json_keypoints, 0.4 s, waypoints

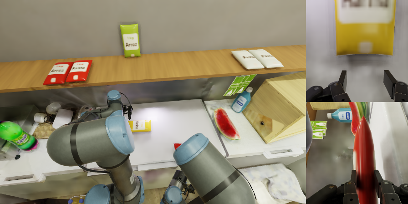R 220 -186 67, 81 -58 -4, -2 3 -100, 27. L 490 273 78, 1 0 -100, -100 -2 -1, 57. Camera -97 59 973, 66 -2 -75, -4 -100 0
{"right": {"points": [122.5, -116.3, 72.0, 220.6, -186.9, 90.9, 219.4, -185.3, 43.6]}, "left": {"points": [489.4, 273.0, 197.8, 451.8, 272.5, 77.6, 528.7, 274.1, 78.1]}}

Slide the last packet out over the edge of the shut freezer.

{"right": {"points": [169.4, -84.5, 191.1, 266.1, -150.0, 161.8, 261.6, -145.1, 142.9]}, "left": {"points": [488.8, 268.3, 149.4, 450.9, 267.8, 29.2, 528.1, 269.5, 29.7]}}
